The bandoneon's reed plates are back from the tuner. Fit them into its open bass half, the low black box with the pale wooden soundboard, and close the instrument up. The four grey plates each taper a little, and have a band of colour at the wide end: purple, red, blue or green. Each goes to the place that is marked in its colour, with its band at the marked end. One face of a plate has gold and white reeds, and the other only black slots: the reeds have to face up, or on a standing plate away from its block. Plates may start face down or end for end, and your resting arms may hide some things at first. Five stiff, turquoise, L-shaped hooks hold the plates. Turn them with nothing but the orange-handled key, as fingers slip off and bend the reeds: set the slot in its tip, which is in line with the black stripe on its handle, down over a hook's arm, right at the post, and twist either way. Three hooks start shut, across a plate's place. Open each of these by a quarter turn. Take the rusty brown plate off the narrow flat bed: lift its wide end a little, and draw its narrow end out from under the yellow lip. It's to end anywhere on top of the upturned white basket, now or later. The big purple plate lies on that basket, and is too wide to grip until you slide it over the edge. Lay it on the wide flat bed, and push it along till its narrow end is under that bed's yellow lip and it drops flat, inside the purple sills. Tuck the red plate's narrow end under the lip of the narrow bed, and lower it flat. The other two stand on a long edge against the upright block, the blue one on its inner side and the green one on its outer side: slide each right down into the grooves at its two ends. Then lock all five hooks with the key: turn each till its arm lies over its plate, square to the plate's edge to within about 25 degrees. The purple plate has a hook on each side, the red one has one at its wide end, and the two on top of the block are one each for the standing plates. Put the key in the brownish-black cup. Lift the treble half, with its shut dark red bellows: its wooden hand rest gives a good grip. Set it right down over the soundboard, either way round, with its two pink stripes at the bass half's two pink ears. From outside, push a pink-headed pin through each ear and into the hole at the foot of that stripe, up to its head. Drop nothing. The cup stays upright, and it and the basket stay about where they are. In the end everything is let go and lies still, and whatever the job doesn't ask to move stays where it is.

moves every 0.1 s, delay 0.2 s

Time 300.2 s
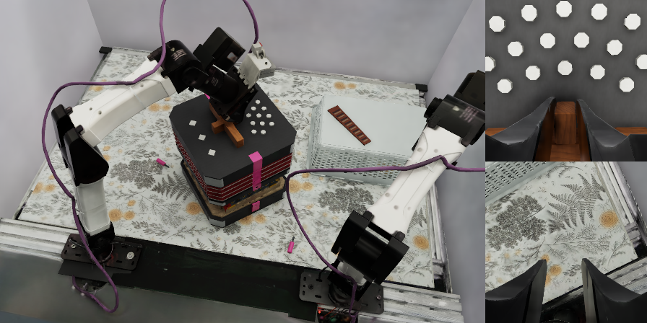C555 R603671375536582544578499438028 L501677409554578533550502413016

L501506499
L501506499
L501505499
L500503499
hold
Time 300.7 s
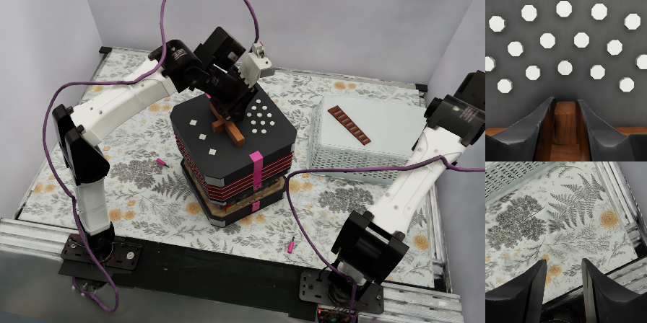C555 R603671375536582544578499438028 L501678409553579532550502413016

hold
hold
hold
L499500501
L499502502
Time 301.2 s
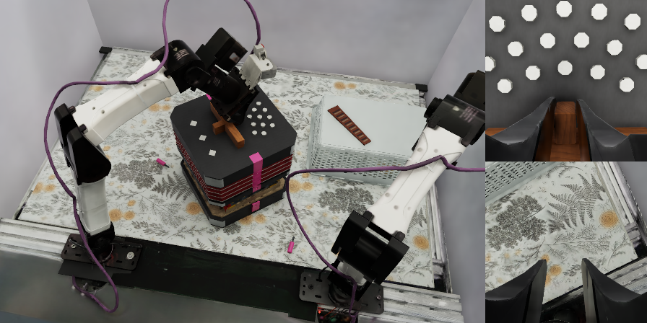C555 R603671375536582544578499438028 L502679409553579531549501413016

L499507501499500500490
L499511501
L499517501498500500490
L499522501
L499521502
L499517503
L499509503503500496490
L499502503503500495490
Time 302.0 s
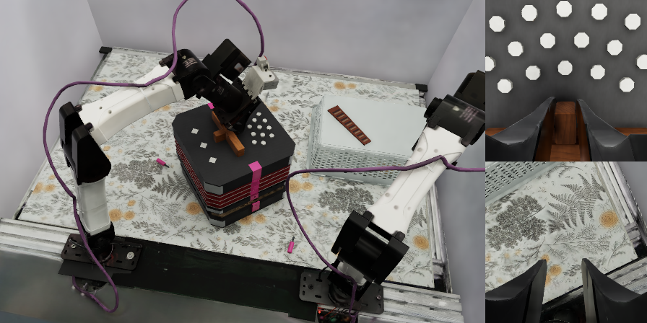C555 R603671375536582544578499438028 L502689408549583527548500412016

L499499503504499495490
L498499503503499495490
L497502503503499496490
L496505502502499497490
L496508502
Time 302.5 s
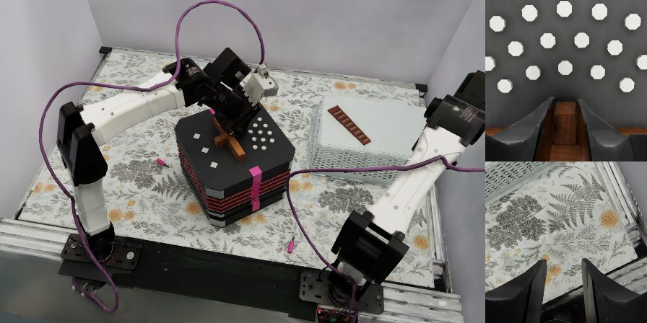C555 R603671375536582544578499438028 L502692408552581528547500412016

L497510503
L498510503
L498512503
L499514503
L499516503
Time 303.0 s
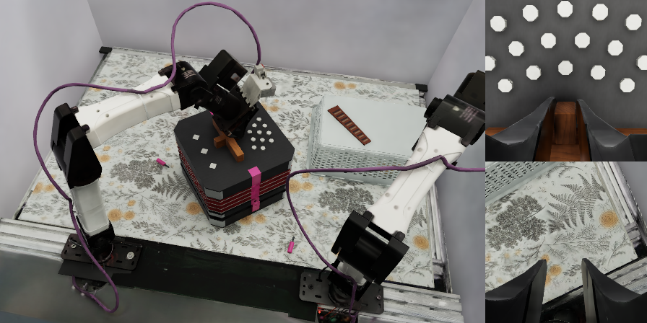C555 R603671375536582544578499438028 L502692408553580529548500412016

L499517503
L498518503
L498519503
L498519503
L498519503
